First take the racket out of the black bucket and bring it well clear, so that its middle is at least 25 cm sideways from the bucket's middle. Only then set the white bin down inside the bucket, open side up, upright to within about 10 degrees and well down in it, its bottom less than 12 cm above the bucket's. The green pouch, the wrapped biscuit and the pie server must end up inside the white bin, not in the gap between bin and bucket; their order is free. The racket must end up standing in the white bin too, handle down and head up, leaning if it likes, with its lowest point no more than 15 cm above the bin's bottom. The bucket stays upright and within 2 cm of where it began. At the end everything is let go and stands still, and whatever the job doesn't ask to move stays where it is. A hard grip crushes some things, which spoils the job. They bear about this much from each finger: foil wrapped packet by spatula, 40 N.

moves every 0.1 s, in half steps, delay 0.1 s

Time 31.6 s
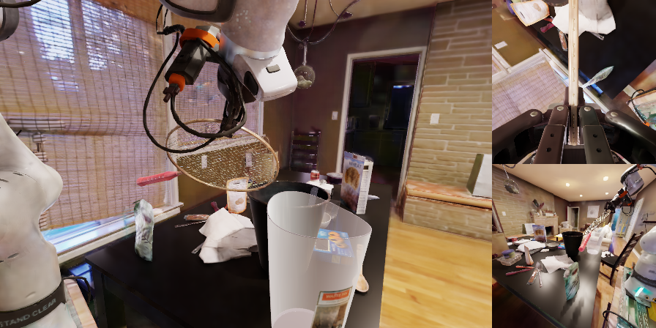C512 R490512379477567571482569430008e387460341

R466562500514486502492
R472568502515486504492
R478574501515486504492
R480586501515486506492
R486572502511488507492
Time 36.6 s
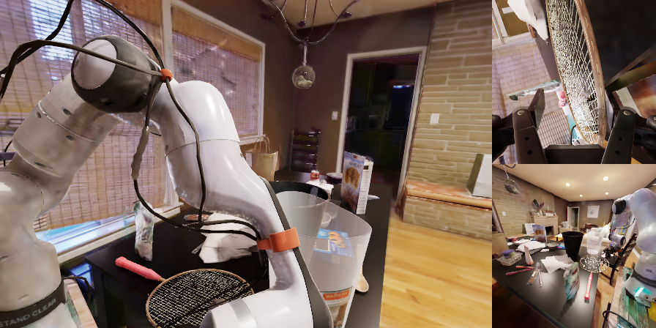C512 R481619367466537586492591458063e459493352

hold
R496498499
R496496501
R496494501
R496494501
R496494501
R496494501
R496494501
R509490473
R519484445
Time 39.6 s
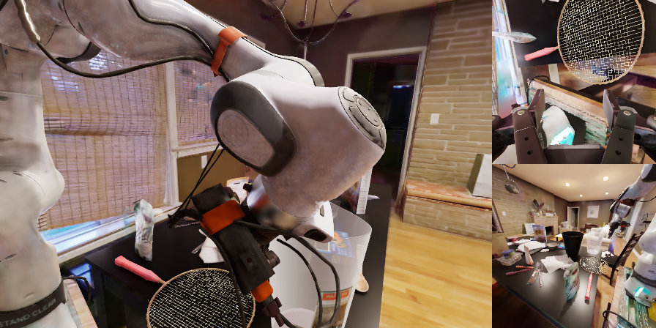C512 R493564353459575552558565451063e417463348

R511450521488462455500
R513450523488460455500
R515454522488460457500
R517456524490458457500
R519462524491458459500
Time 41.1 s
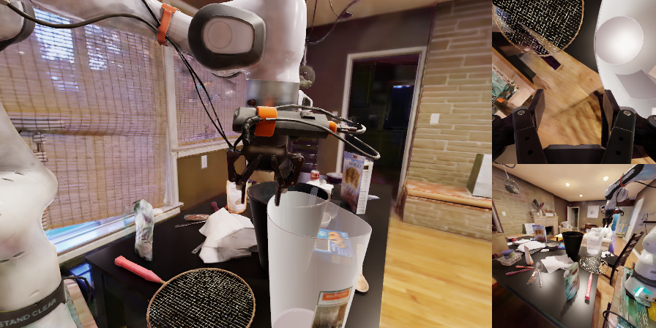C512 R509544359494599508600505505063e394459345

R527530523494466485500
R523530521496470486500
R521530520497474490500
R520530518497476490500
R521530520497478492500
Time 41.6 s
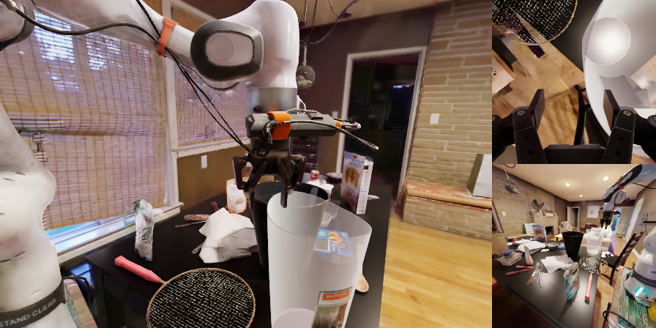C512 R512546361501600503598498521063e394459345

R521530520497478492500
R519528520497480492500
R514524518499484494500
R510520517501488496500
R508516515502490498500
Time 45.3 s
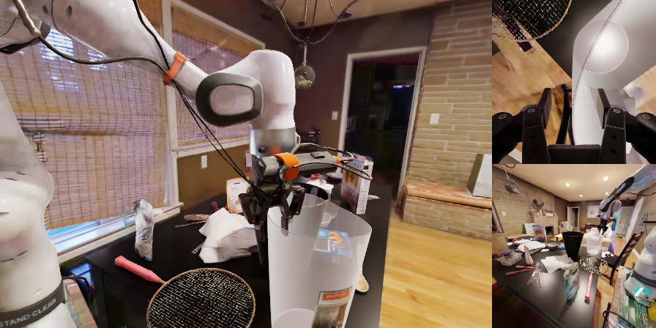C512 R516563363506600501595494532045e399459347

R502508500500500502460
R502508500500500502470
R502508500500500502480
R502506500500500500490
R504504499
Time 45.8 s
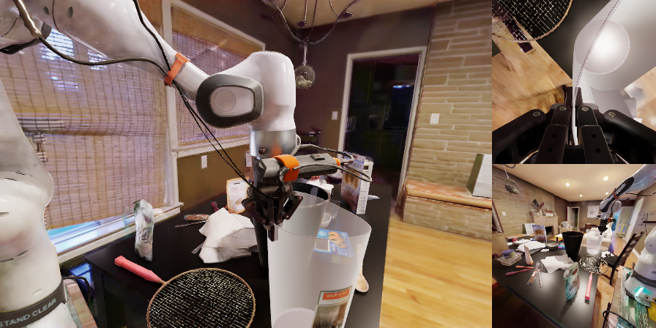C512 R516564363505600502595495531004e400459347

R502504500
R502504500
R502504500
R502504500
R502504500
R502504500
R502504500
R502504500
R502504500
R502504500
R502504500
R502504500
R502504500
R502504500
R502504500
R502504500
R502504500
R502504500
R502504500
R502460514498504496496
R500416528495508493496
R497372541492514487496
R492332545490518485496
R485352528490514487496
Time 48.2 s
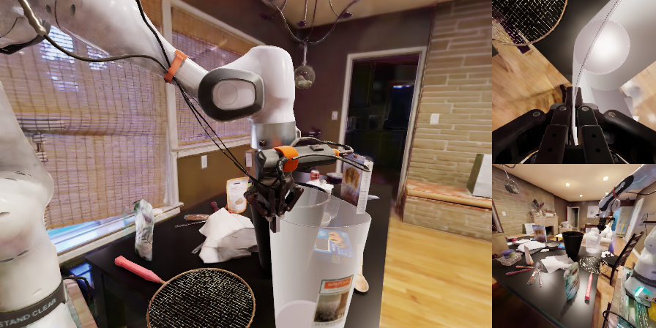C512 R517558368508600501595492529004e399459348

R480344519488516487496
R479340513486518486496
R480328519484520486496
R483360512486516488496
R484354514486518486496
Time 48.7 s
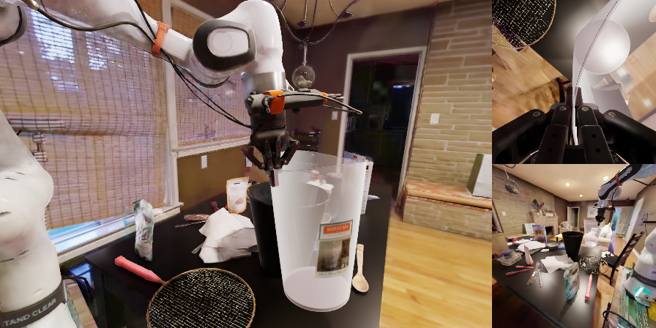C512 R517536376514599497596487524004e392459346

R482350516486518486496
R481332525486518484496
R482362516488516487496
R481358525490514485496
R481354529490512485496
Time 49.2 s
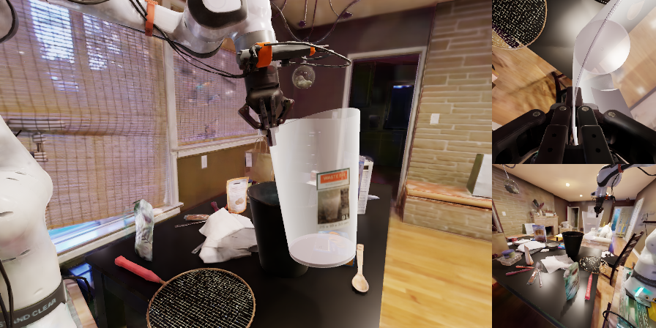C512 R516515384520598494596481520004e390459347

R478350551494504487496
R477348573498498486496
R481384553497500490496
R487420526497504494496
R492450501496508497496
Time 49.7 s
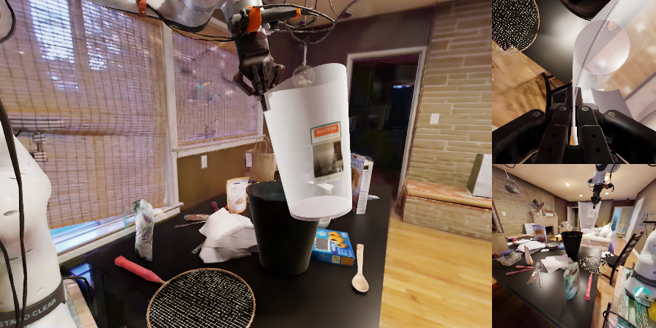C512 R513497396526596495594475524004e390459348

R495464489496510497496
R492466487498510496496
R490466485498510496496
R490466487498508496496
R492474487496506497496
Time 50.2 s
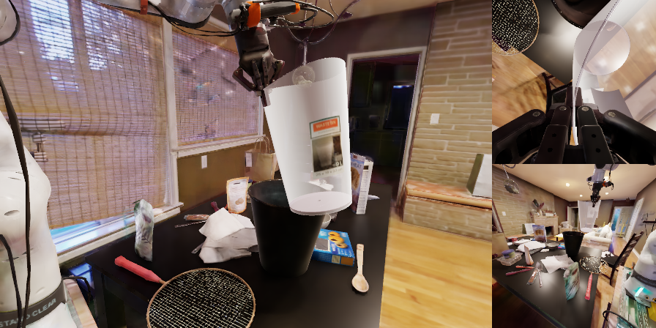C512 R513494397526596495594475522004e391459349

R495484491
R497496492
R497502494
R499504494
R499504496
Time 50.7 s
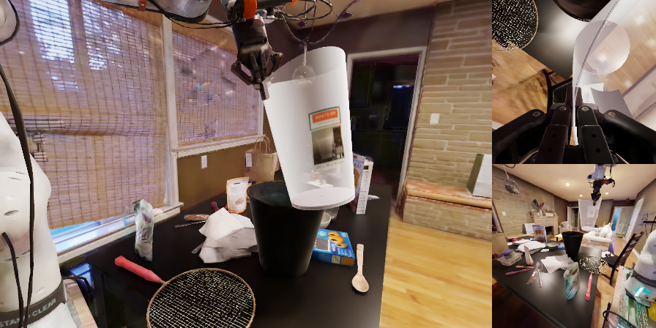C512 R512491396528596492595474520004e391459349

R498504496
R498504498
R498504498
R498504498
R498504498
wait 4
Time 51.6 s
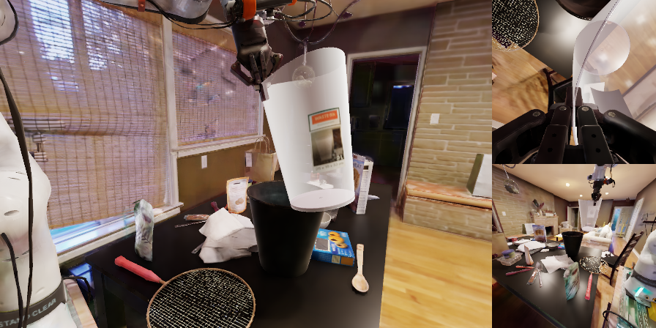C512 R512491396527596492595475520004e390459349

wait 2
R504500501
R500494530504490501496
R496488561508480501496
R491484586510474503496
R489488606513468506496
R490494614513464510496
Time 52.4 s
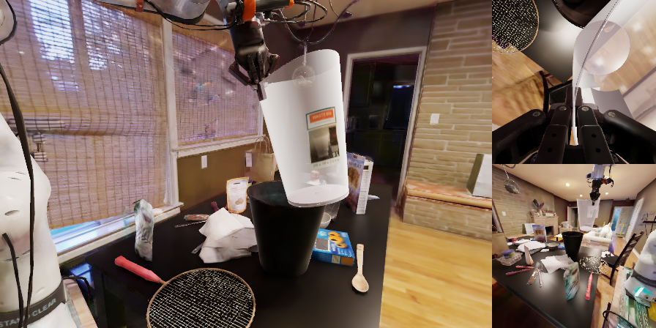C512 R510491401528596495593474527004e390459349

R496498609513466510496
R504512608512466513496
R506522610512466515496
R507524606510468515496
R517544589506474515496
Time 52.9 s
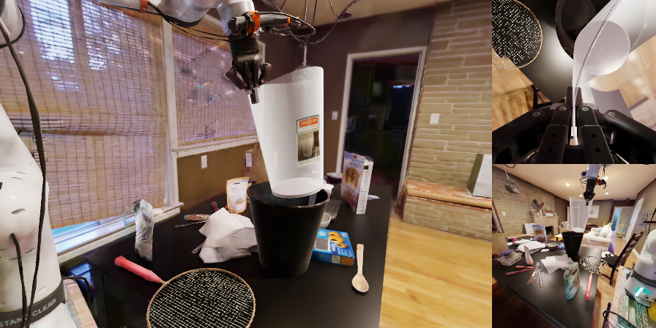C512 R507493418523597505587478544004e394459352

R527560573502482516496
R534574560500488516496
R537582552500492516496
R536586546500494516496
R536588542500496516496
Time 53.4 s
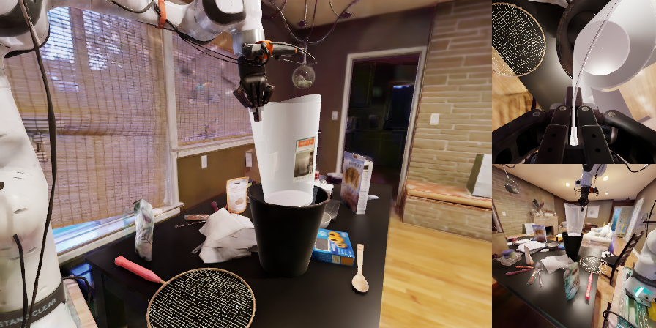C512 R510506426514599504585485551004e401459358

R531590534502498514496
R526592531502498512496
R522594529504498512496
R515596526503498510496
R511598523503498510496
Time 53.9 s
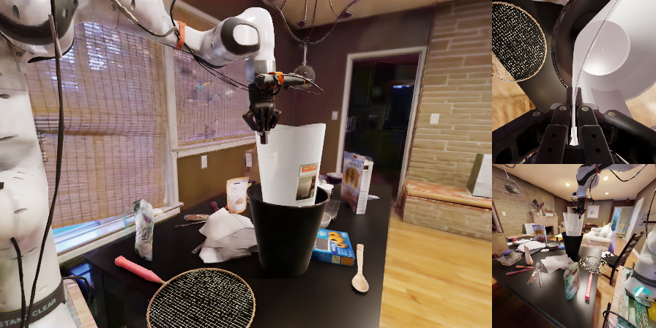C512 R515523430509600501585492552004e408461363

R508600519505498509496
R504602518505498507496
R502602514507498505496
R500598512507500505496
R497570510507500505496
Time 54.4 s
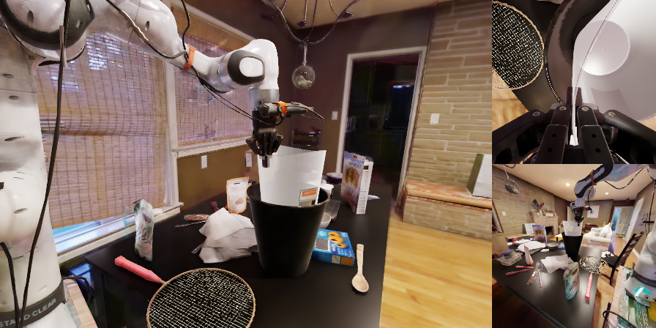C512 R516542431507600500585494553004e412462366

R497562510507500505496
R499554510506500503496
R499552510506500503496
R499550510507500505496
R499544510505500505496
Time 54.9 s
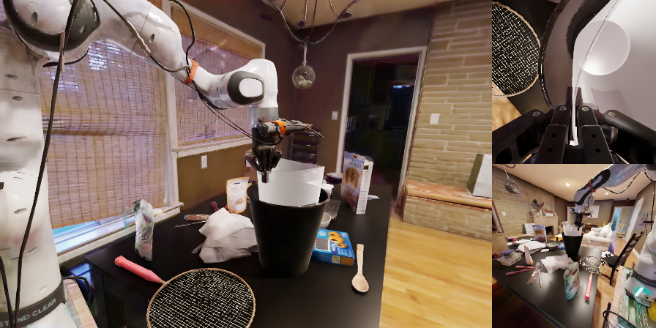C512 R516553431506600500585494553004e413463367

R499536510505500505496
R502530512506500503496
R499526510506500503496
R499526510506500503496
R499524508505500505496
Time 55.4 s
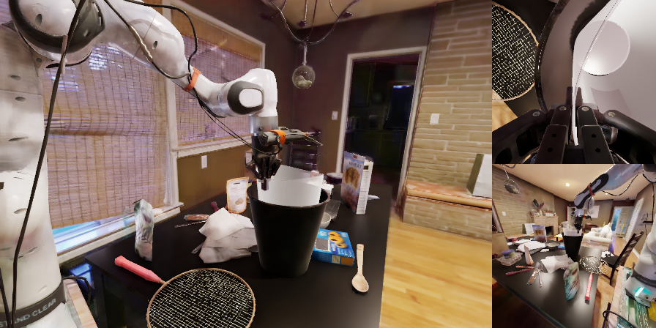C512 R516559431506600500585494553004e414463368

R499522510505500505496
R501518510505500505536
R501514510504500503536
R501510508504500503534
R497512506505500505524
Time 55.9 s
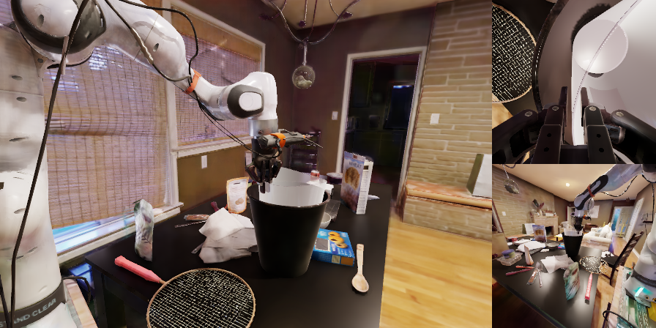C512 R517561432507600501585494553020e415463368

R497512504503500506515
R495512505503500506505
R497512504503500506500
R495512505
R497510504
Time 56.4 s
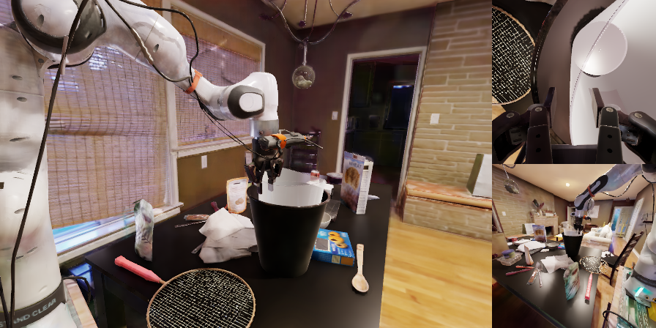C512 R517561432506600503585494553040e415463368

R497506504
hold
hold
R502496500
R502496500
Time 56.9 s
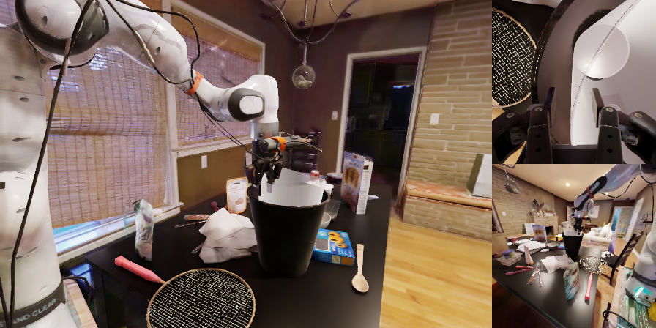C512 R516563433505600503585495553040e415464369

R502496500
R502496500
R502496500
R502496500
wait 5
R491456505500504500518
R481414512500506500518
R458390538504516499515
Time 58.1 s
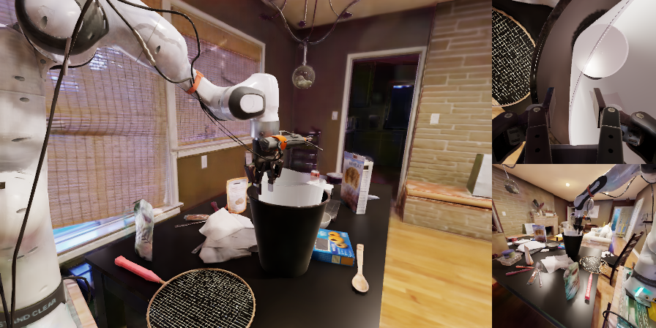C512 R516561433504600503585495553047e415463368

R433382561508526497506
R413392578509532495500
R404404587509536495500
R402414585508538497500
R408416582508540497500
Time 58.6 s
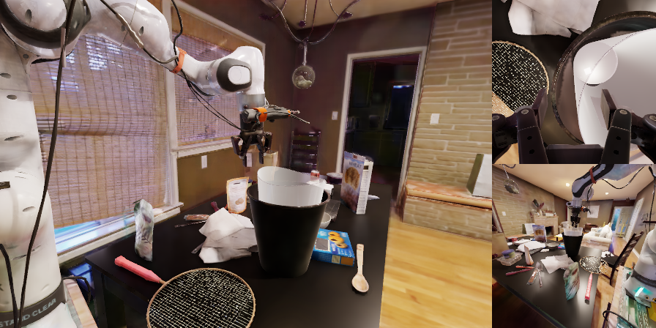C512 R505541446507600507591491540058e408461365

R438444554504530498500
R467468526502520498500
R490490503498512498500
R503502492498508498500
R503502492498506498500
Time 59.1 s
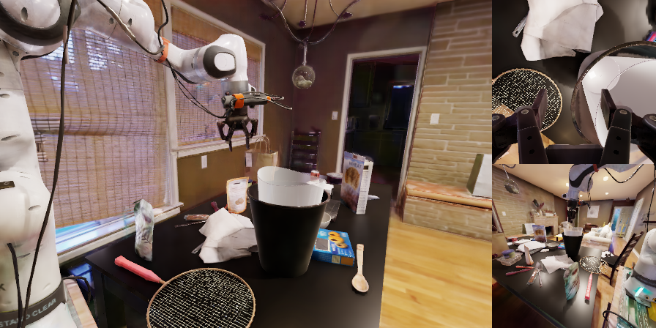C512 R495531455508599510595490528058e404460364

R503502492498506496500
R503502494498504496500
R503502494
R501502494
R501502496
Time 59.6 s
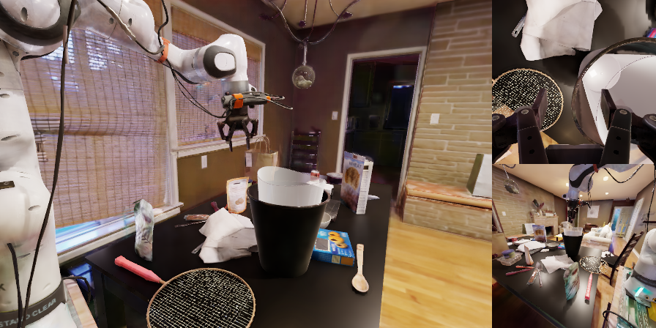C512 R495532455508599509596489525058e404460364

hold
hold
hold
R498502500e498500498
R499504504500504500500e500500500
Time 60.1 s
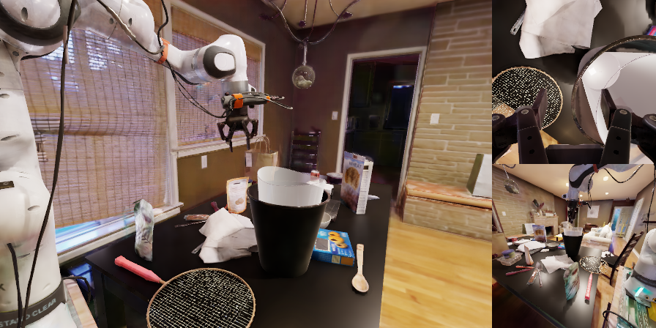C512 R495532454509599508596489526058e404460364

R499506508500506500500e502500504
R498510516500510500500e505502509
R497516525500514498500e510504515
R498524533498518498500e515506520
R501530540498520498500e520508528
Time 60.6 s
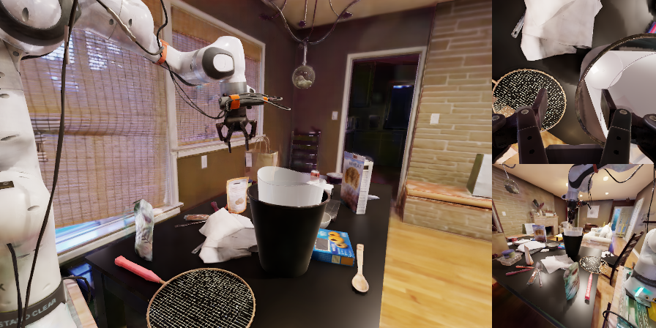C512 R494533455510599507597489520058e404460364

R502538548498524498500e525510535
R501542558498526498500e527512541
R498546565498530496500e530514547
R497546571498532496500e531516553
R496548577497534494500e531520556
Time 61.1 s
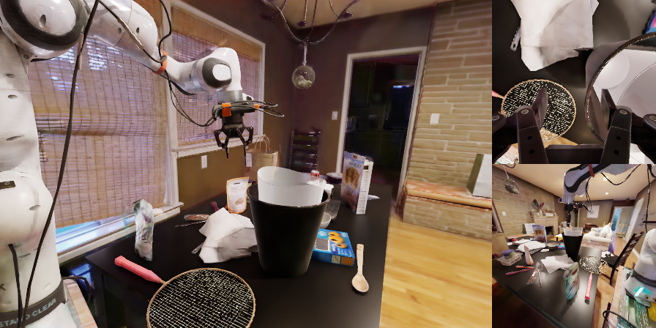C512 R492540461512599503599488504058e406461368

R494550581497538494500e532522562
R495554585499540492500e531526567
R493556588499542492500e531528571
R491560590499542490500e527530573
R488564592501544490500e526534577
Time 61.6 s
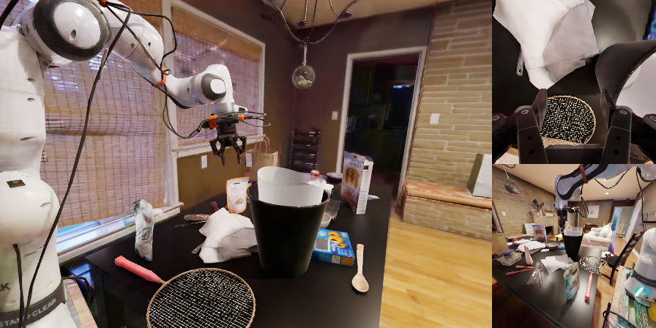C512 R487549473516599499597484480058e409464376

R482566595502544488500e522536578
R478570596502544488500e518538580
R474572596504546487500e516542581
R468574597504546485500e513544583
R466576595506546485500e509546584
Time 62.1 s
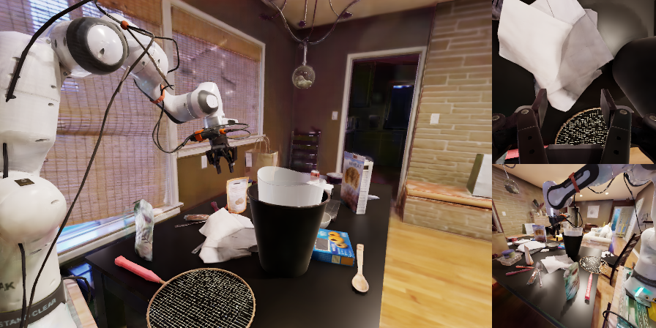C512 R479561487522597495586478454058e411468386

R460580596508544485500e502550582
R454582595510544483500e498552583
R451582593510544483500e494554581
R449582589512544482500e492556580
R447582587514542484500e488558578
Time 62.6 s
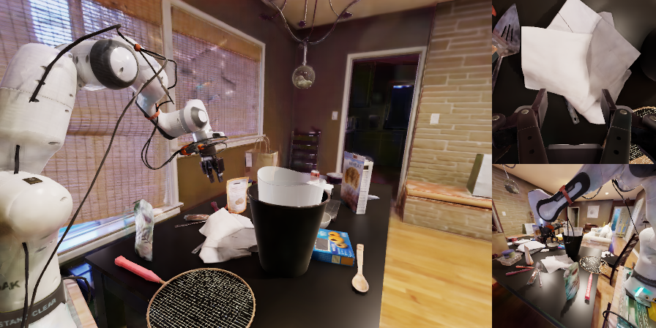C512 R468575501529595493567475431058e410475398

R444584584514542484500e486558576
R442584580516540484500e481560573
R439584576516538484500e479560571
R437582573516536484500e476560568
R438580568516534486500e474560564
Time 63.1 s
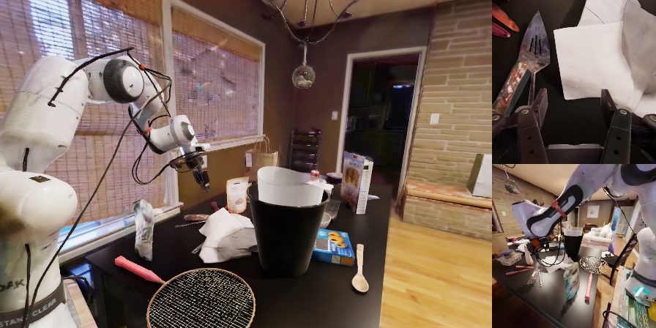C512 R454590513536593495545478414058e407482408

R438578564518534486500e472560562
R439576560519532488500e471560558
R441574556517530488500e471558554
R444572551517528488500e470558550
R448568547517524490500e470556546
